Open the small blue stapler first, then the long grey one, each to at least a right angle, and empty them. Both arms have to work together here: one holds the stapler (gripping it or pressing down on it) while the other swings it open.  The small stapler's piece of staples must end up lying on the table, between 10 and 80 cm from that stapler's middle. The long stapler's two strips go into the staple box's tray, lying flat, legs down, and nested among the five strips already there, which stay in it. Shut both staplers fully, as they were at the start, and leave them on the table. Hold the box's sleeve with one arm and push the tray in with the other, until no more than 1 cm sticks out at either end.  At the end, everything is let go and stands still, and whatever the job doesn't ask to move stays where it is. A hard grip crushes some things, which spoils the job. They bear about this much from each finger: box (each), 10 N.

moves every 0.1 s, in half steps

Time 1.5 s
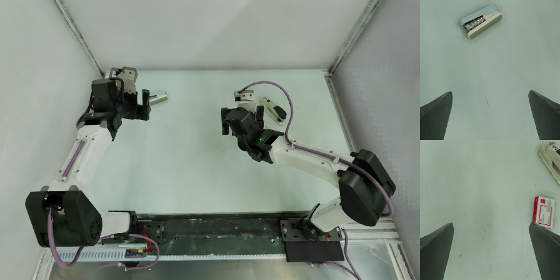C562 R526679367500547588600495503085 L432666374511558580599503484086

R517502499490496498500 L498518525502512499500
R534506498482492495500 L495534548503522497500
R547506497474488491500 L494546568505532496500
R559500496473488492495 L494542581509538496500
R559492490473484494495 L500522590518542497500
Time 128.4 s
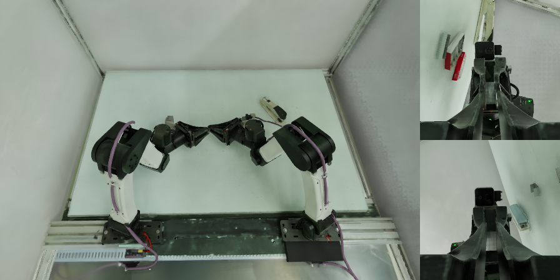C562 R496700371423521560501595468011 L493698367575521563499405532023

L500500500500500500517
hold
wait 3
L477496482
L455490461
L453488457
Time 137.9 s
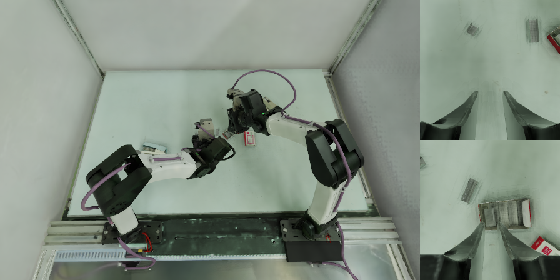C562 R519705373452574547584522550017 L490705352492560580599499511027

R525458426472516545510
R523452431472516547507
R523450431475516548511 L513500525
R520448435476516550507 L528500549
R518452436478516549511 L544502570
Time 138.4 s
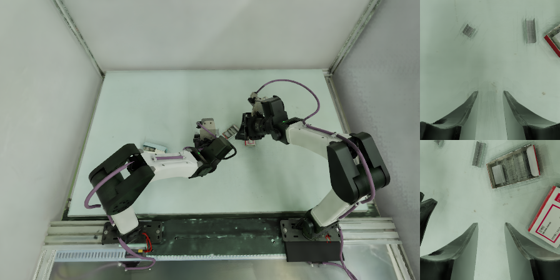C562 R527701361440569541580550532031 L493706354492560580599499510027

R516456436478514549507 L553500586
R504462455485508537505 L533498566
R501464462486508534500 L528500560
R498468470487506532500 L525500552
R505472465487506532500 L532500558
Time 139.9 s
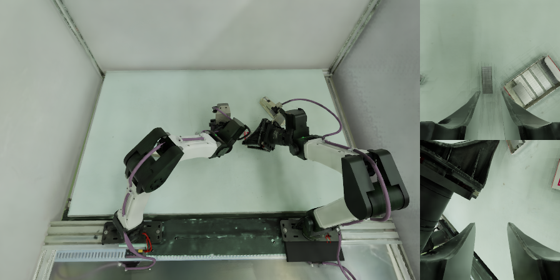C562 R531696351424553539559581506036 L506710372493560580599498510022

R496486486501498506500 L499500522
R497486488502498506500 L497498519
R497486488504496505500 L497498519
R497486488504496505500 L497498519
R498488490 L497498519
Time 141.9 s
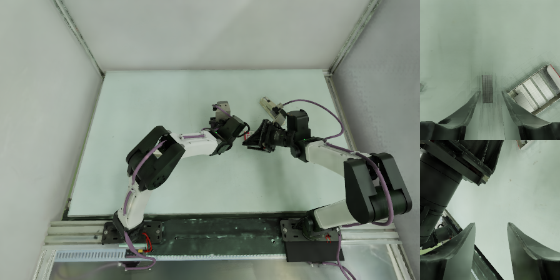C562 R531695349422550538556582507036 L505710375492560580599499511022

L492510497
L492510497
L493508499
L496504500
hold
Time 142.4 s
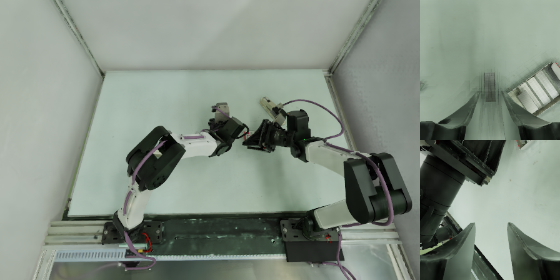C562 R531695349422550538556582507036 L505712374492560580599499511022

hold
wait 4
L498504501
L498508501
L498514501
L498518501
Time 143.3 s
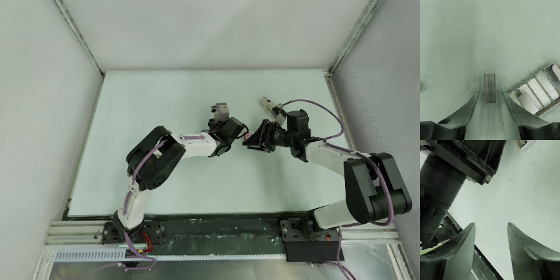C562 R531695349422550538556582507036 L505713374492560580599498511022

L498516501
L500510500
hold
hold
L501500502501500502487
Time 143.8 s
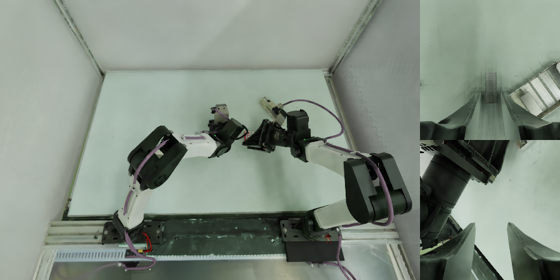C562 R531695349422550538556582507036 L504714374492560580599498511020

L501500502501500502487
L501500502501500502491
hold
hold
hold
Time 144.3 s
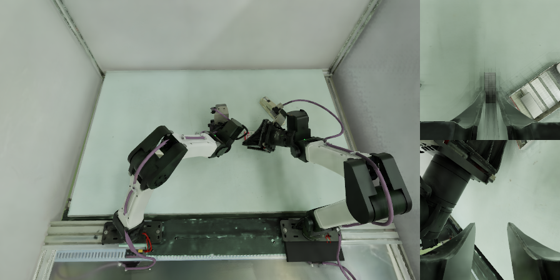C562 R531695349422550538556582507037 L504714374491560580599498512012

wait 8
L501488497
L501476497
L500466496496500486500
L499456494496498471500
L498448490496498456500
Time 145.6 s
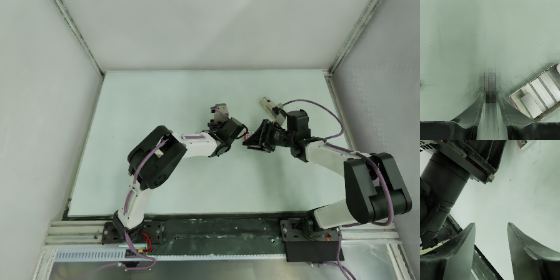C562 R531695349422550538556582507036 L504714374492561579599496512011

L494444487495496443500
R491490504490506513500 L498442486495496437500
R483482507482512525500 L507444486497496432500
R463484516476516536500 L513448484498498431500
R445492519473516544500 L511448480498498431500
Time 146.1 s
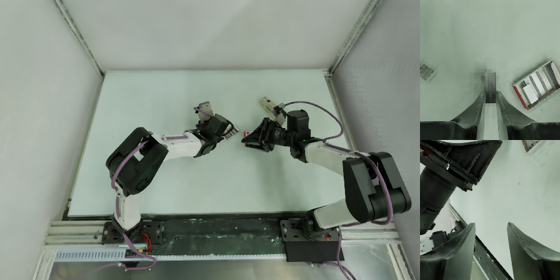C562 R529693351421545541549587498036 L500710371507566575594470518011

R424504526470516548505 L512446482500498430500
R408504529471514549505 L513442484500498430500
R424492526484512539500 L518444490503498442500
R426488536488514538500 L518446490504500444500
R428484544491518539500 L516446487504500444500
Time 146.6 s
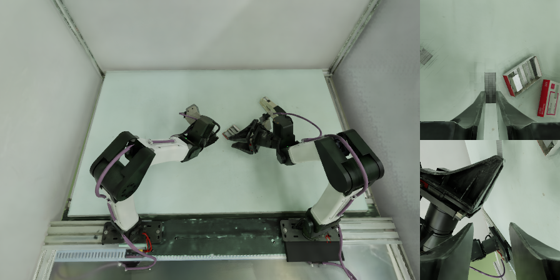C562 R516698354415535540527593477041 L499707367522564573581446523012

R433490542491516534500 L511452484502500449500
R429488542489516535500 L508448488504500448500
R433470551495516535500 L511444491505500450500
R434464555500518535500 L510446487505500450500
R449468544502514530500 L511448491506500458500
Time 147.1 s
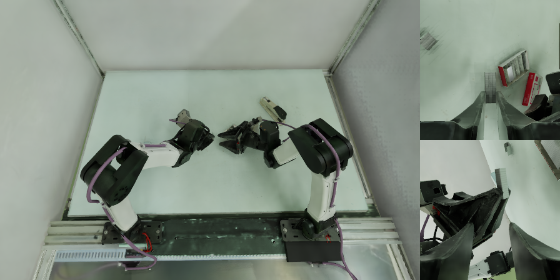C562 R505702359414526543510593464041 L497706365532561572567431528012

R467472530504510520500 L510446489505500452500
R481470521506506515500 L507446486505500446500
R485468520509504511500 L503446481503500437500
R485474515509502507500 L504444483503498436500
R484478513509502505500 L510440489507500445500
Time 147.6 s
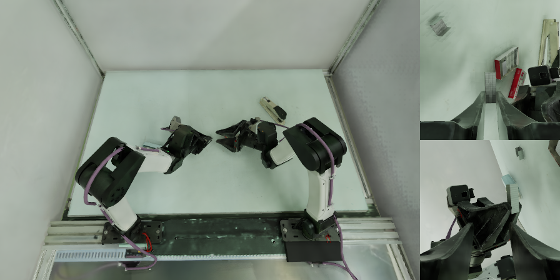C562 R504699361414521546503593463041 L495706362542555572548419534012

R487484510508500503500 L515434489508502444500
R491492504 L512434488509502440500
R496500502 L509442490508502449500
R500504500 L508448488506502447500
R500504500 L510454489504502444500
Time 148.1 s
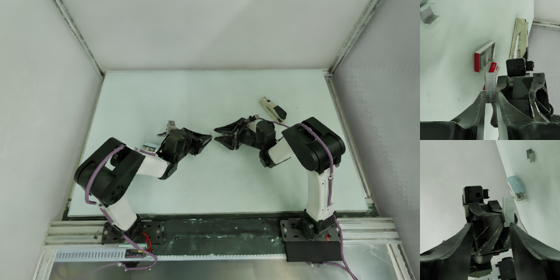C562 R502698362414519547502594466041 L495701361552543574526410534012

L509464485502502440500
L504466485501502436500
L507456491504502448500
L510446493509504461500
L510442493512506473500
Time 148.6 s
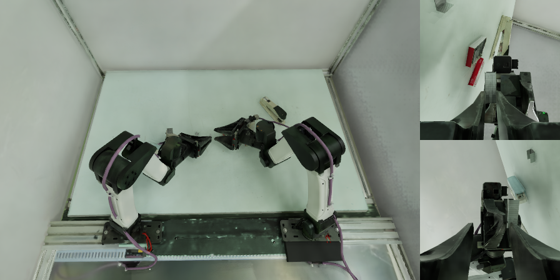C562 R502697362414519547502594466041 L495702360558533575503408538012

L508452492511506480500
L506466489509506485500
L503472488506506489500
L502478490505506491500
L501484493504504494500
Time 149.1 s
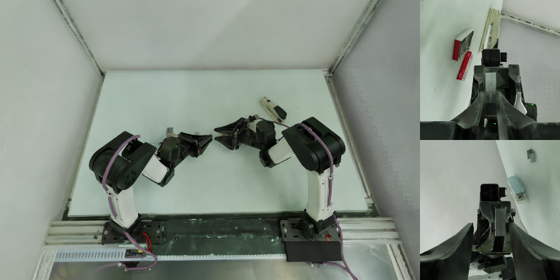C562 R502697362414519547502594466041 L496698359561527574498407536012

L501486497
L500490500
L500494500
L500496500
hold
hold
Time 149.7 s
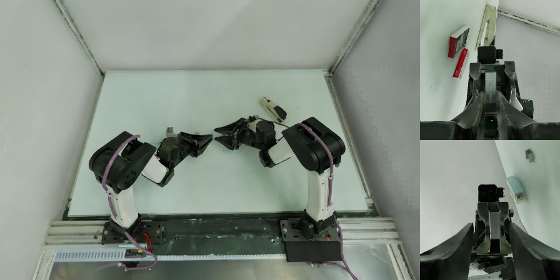C562 R502698362414519547502594466041 L496697359562525574497406535012

hold
hold
hold
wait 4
R494500502
R489502505
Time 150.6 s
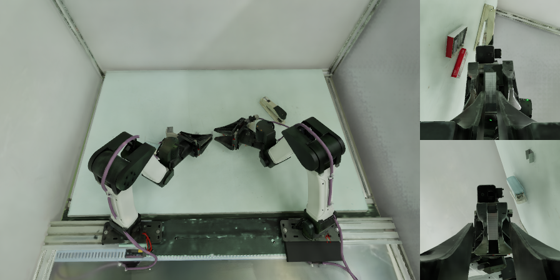C562 R502698363414519547502594466041 L496697359562524574496406534012

R487502506503500501500
R485506506
R486508508
R487502510503500501500
R491498510
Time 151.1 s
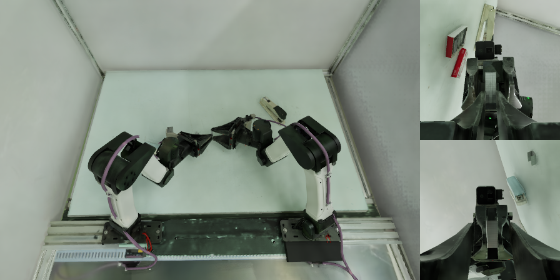C562 R499698364413518546502594467041 L496697359562524574496406534012

R496500506
hold
hold
hold
hold
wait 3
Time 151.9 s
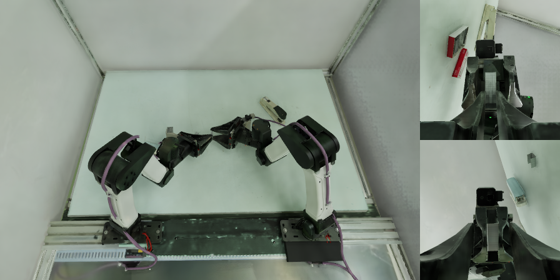C562 R499699364413519546503594467041 L496697359562525574497406534012

R501496502
hold
R500498500
R502502499
R501502497500500500468
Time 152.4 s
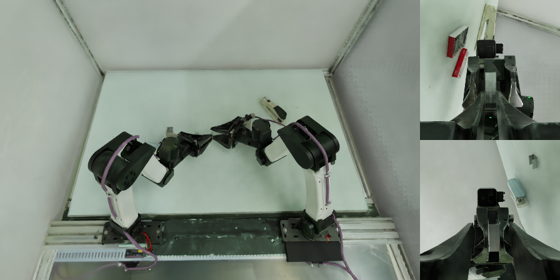C562 R499698364413518546502595467037 L496697359562525574497406534012

R501504497500500500468
R501502497500500500477
hold
hold
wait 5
L498502501499500503521
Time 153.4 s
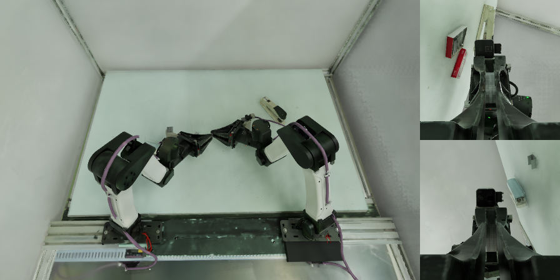C562 R499699364413518546502595468011 L496697359562525574496406534013

L498502501499500503521
L500502500500500500516
R501506497 L501494502
R501508497 L501490502
R501508497 L501490502
R501508497 L501490502
R501508497 L482484479
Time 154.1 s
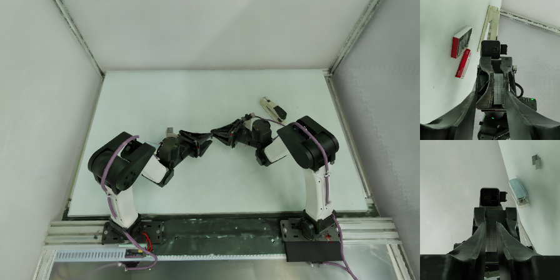C562 R499698364413516547501595469011 L496698359562527574498407535032

R501508497 L464478457
R501508497 L462478453
R503504501 L472478471513506510500
R503504501 L486484488522514521500
R508504503507496486500 L490494491530520533505
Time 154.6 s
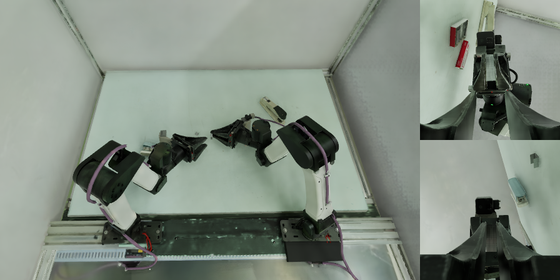C562 R499699364413517546502595468011 L491694353562523575502404529032

R515502504515490474500 L490506487531524541505
R518498507525486461500 L494516485531526546506
R519480514534480457500 L495520483531526546500
R518462523543476458500 L495524485531526546500
R516462528545474457500 L495522489531526547500
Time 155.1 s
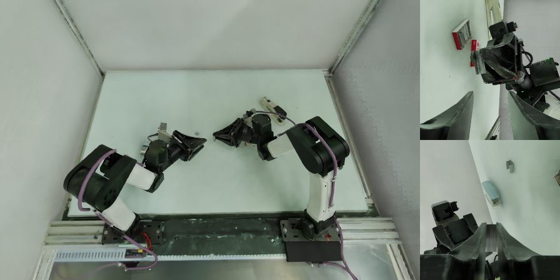C562 R502702365416533543526594478011 L489693351566523571527404507038

R522472525542472456500 L496522491531526547505
R525480522538472453500 L498518494533528547505
R527480523538472453500 L499516498535528546506
R528476525540472452500 L501514502534528544500
R530472529541472454500 L502514504534526544500
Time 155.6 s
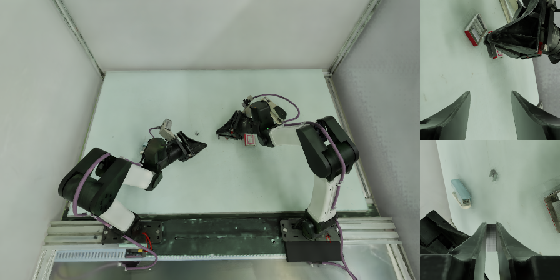C562 R505703368421549537552585500011 L489696349570528566550415483045

R533472531543474453500 L500512504536526543500
R536474537543476453500 L501512506536526543505
R537474536542476451500 L501512506537526545505
R536474539543476453500 L501512508537526545506
R535474540543476453500 L503512507536528543500
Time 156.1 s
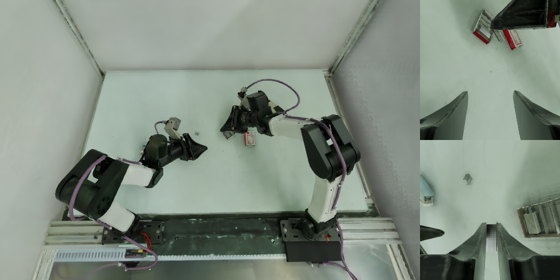C562 R511705373432563537572565523012 L488699350571532563565436459052

R533478536543476453500 L504512505534528544500
R530480535542476451500 L506514504534528544500
R526484535542474451500 L505512502534528544505
R521486534540474452500 L507512501536528543505
R513492529539474455500 L509510500533528542506
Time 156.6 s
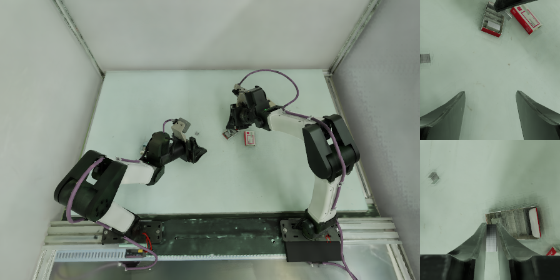C562 R517706377445572543582537543012 L487701351571537560571465439057

R510496524536476458500 L510508502532526538500
R508500523530480463500 L507504506527522532500
R505500522528484468500 L505502507523518529500
R505502522524486470500 L504502505520516526500
R503502523525486472500 L506500504520514526500
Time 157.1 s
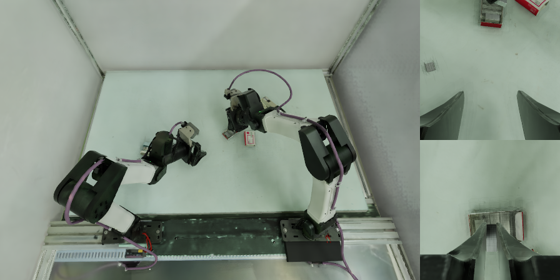C562 R518709378456576548582513556012 L487703351571542557567488427059

R501500522522486475500 L507498506518512523500
R500494520517490484500 L505498507513508516500
R497490519513494490500 L505496507507506510500
R495484519511496495500 L505494507502504506500
R495484518510496498500 L507494506
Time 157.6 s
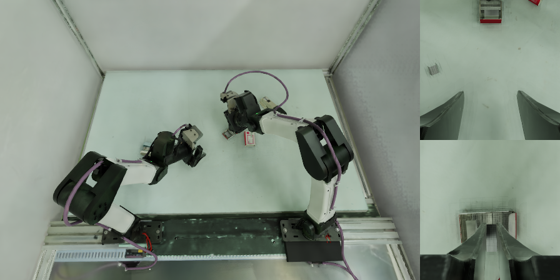C562 R520711379461577550581502559012 L487703351570544557564498423059

R491484515509496500500 L507492506
R491484515507496501500 L507492506
R491484515507498501500 L506492504
R490486513505498502500 L504496500
R492486512
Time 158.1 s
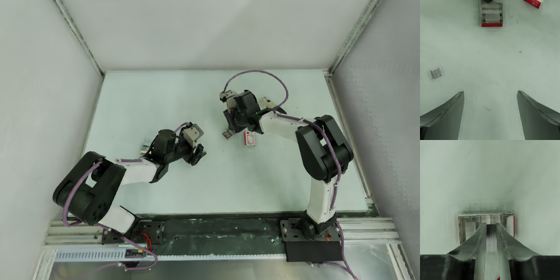C562 R519710380461576551580501560012 L488702352570544557564498423059

R493490509
R497494503
hold
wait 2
R497506499497498499500
R497512497
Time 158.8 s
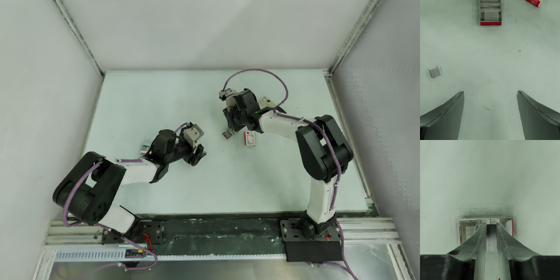C562 R519709381460575552580500560012 L488703351570544556564498423059

R497518497497496497500
R498520494494496496500
R496514495497496497500
R497508497
R498504494
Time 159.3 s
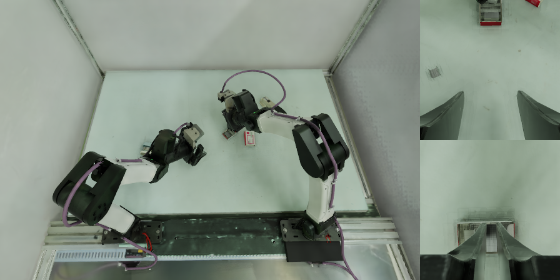C562 R518711382461577551579500561012 L488703351570544556564498423059

R499502494
R499502494
R499502494
R499502494
R500502496
R500502496
R500502496
R501502497
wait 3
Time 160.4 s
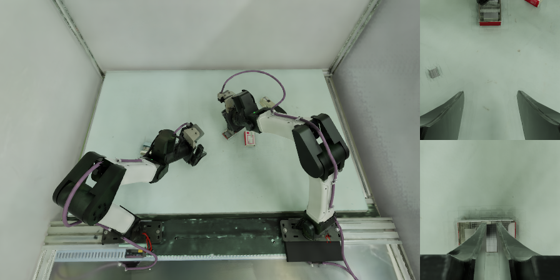C562 R518712381461577550579500562012 L488703351570544556563498423059

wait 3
R500504500
R499510498
R501514497497498499500
R501518497
R499514498
R500508500
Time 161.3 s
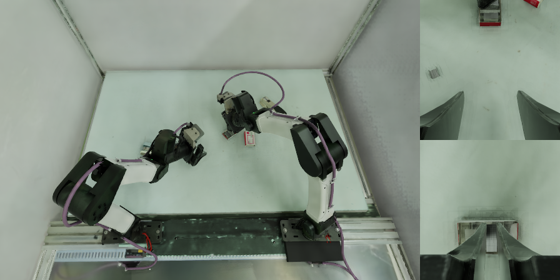C562 R518714381461578549578500562012 L488703351570544556563498423059

R503504497
R506502493
R509502490
R512502486
R514502483
R517502479
R517504479494500496500
R517506479487502490500
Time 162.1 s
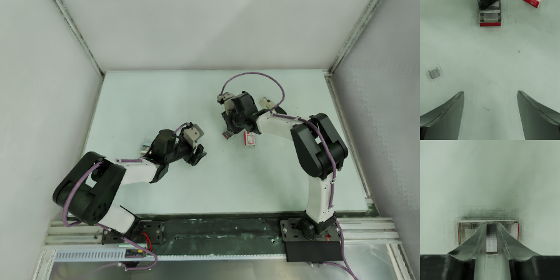C562 R518714380460578549578500563012 L488702351570544556563498423059

R517506479486502488500
R516506482487502490500
R514508487492502492500
R511508491496502495500
R508506494498502496504
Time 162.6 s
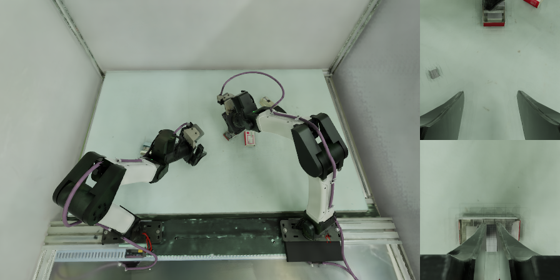C562 R519714378463581545578501563012 L488702351570544556563498423059

R507506497
R507504497
R507504497
R507504497
R506504498
R506504498
R506504498
R505490496
R505476496
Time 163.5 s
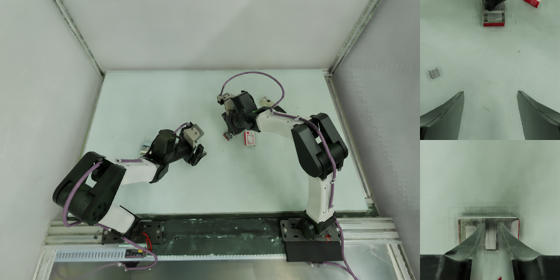C562 R520714378463581545578501563014 L488702351570544556563498423059

R505462496
R505448496
R502450499
R496450506
R492450512507498506500
